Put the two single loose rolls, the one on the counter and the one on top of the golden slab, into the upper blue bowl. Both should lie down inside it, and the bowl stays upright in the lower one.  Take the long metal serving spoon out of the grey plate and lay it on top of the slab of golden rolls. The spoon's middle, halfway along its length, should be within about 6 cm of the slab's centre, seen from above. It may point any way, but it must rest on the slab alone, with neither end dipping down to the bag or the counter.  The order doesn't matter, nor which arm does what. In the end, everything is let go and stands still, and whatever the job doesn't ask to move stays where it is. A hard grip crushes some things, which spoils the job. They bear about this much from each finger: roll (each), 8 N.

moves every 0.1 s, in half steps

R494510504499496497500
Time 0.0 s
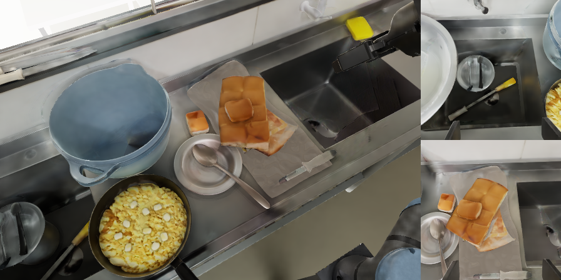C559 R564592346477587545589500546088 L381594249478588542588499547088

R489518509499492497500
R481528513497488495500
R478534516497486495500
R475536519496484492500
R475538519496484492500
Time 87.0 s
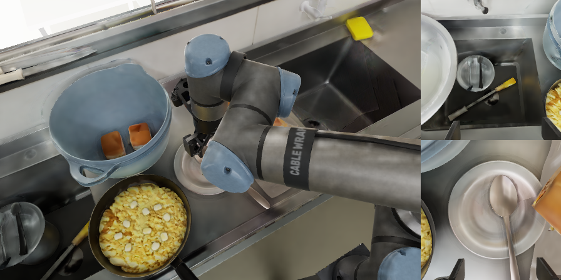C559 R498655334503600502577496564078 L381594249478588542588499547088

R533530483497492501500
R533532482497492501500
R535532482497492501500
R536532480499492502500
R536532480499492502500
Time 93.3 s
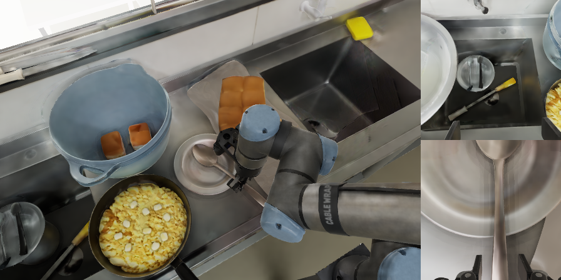C559 R522689322500600500568500573042 L381594249478588542588499547088

R501514503
R502512501
R500512500
R500510500
R499510502
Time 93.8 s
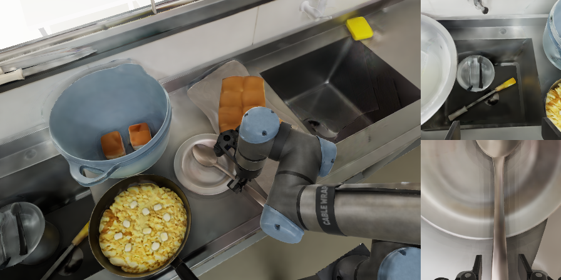C559 R522691322500600500568500573042 L381594249478588542588499547088

R499508502
R499508502
R499508502
R500508500
R500508500
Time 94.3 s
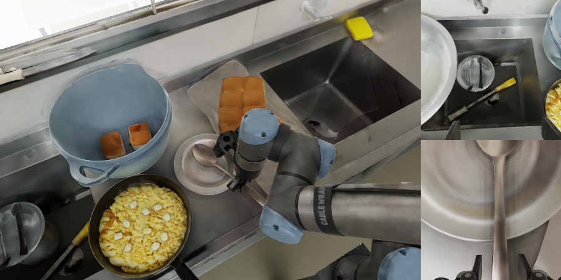C559 R522692323500600500568500573042 L381594249478588542588499547088

R500508500
R499508502
R499508502
R499506502
R499504502
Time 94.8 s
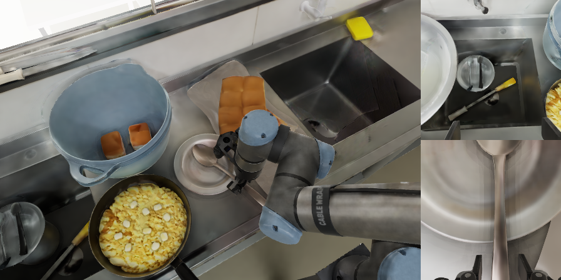C559 R522693323500600500568500573042 L381594249478588542588499547088

hold
hold
hold
hold
R500500500500500500460
R500500500500500500460
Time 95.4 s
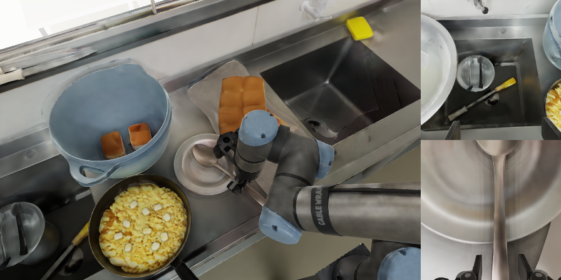C559 R522693323500600500568500573042 L381594249478588542588499547088

R500500500500500500460
hold
R500500500500500500467
R500500500500500500482
R500500500500500500482
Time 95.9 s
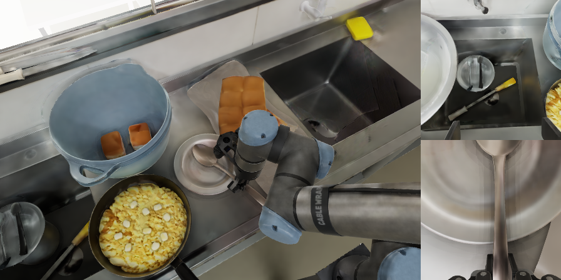C559 R522693323500600500568500573019 L381594249478588542588499547088

R500500500500500500482
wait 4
R500488500
R500476500
R500464500
R497454501
R497450501
R498448499
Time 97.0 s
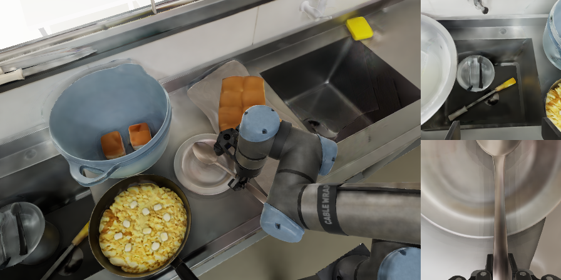C559 R522689323500600500568500573019 L381594249478588542588499547088

R498448499
R500448500
R498446499
R497446501
R497446501
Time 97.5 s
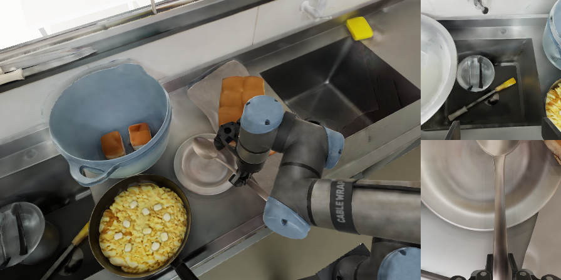C559 R522681323500600500568500573019 L381594249478588542588499547088

R497446501
R497460501
R500472500
R500482500
R500490500
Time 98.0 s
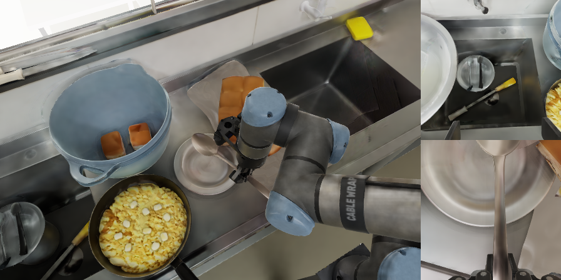C559 R522676323500600500568500573019 L381594249478588542588499547088

R498494499
R497496501
R497496501
hold
hold
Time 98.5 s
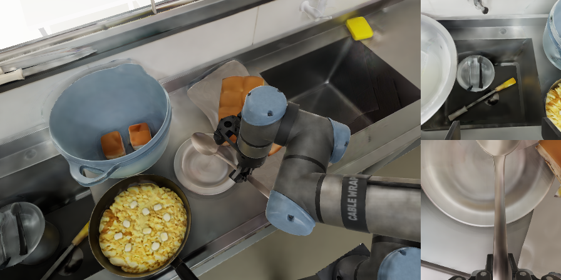C559 R522675323500600500568500573019 L381594249478588542588499547088

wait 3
R501498511
R501494521
R502490532
R503488541
R502488545
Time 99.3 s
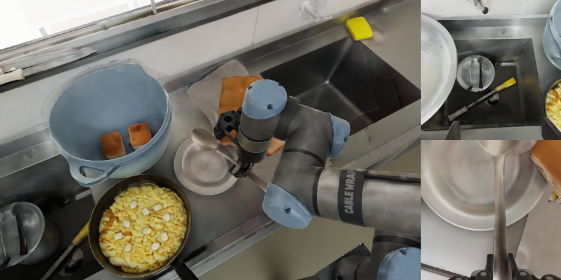C559 R522674326500600500568500573019 L381594249478588542588499547088

R504486546
R503486547
R503488541
R503490541500504500490
R503490543502506501490
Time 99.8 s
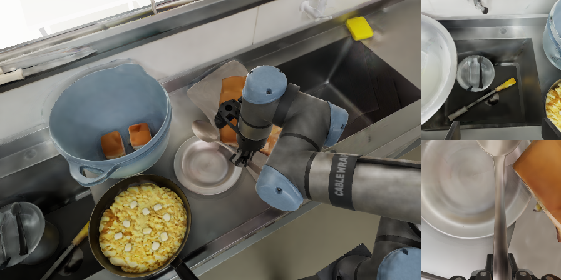C559 R522672333500600500568500573019 L381594249478588542588499547088

R502490545502508501490
R501490547502510501490
R503488547502510501490
R503490547502512501490
R503490547502518501490
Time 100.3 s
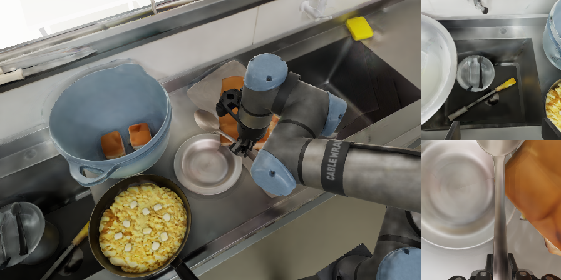C559 R522670340499600501572500569019 L381594249478588542588499547088

R503490547504524501490
R503492549504530501490
R503492543504528501490
R502494545506532502490
R502494545506534502490
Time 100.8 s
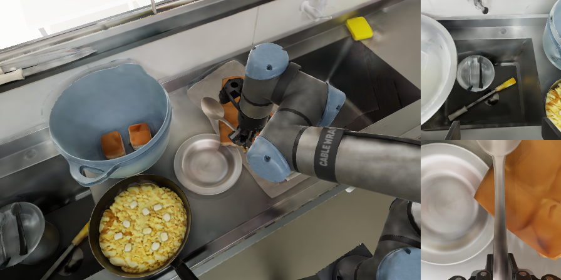C559 R523668346499600503581499559019 L381594249478588542588499547088

R501494547506536502490
R501496549508540502490
R502496551508542502490
R501496549508542502490
R503498549508542502490
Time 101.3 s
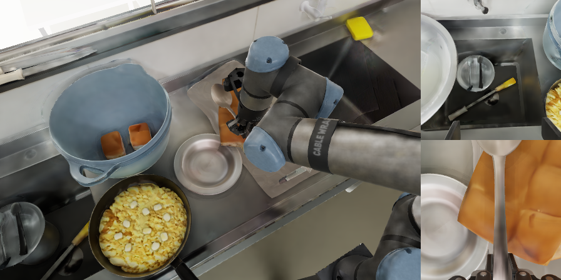C559 R523667353498600507591499541019 L381594249478588542588499547088

R503500549508542502490
R503500549508542502490
R503504549508540502490
R503506549506538502490
R501506549506536502490
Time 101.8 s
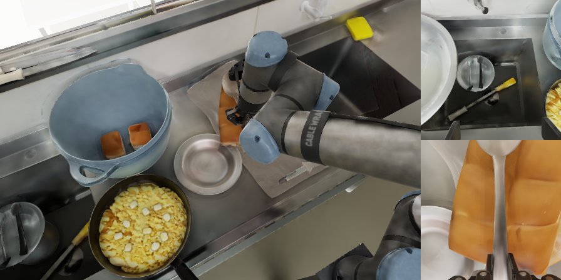C559 R523667361499599511598499521019 L381594249478588542588499547088

R501506542506532502490
R502508539504528501490
R501510534504524501490
R502512532504522501490
R502512526504518501490
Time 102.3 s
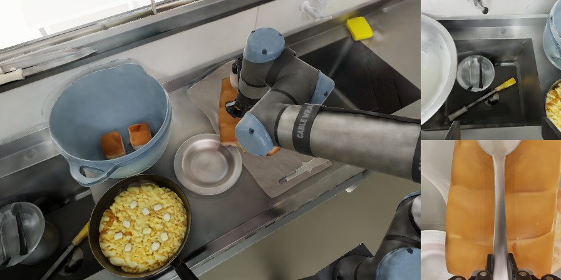C559 R523668366500599513600499506019 L381594249478588542588499547088

R501514523502514501490
R502516520502512501490
R501516517502510501490
R501516515502508501490
R500516513502508501490
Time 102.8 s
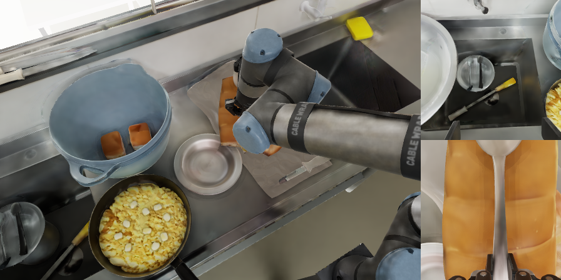C559 R524670369500599514600500500019 L381594249478588542588499547088

R501516511
R501516509
R502516507
R503516505
R501516503
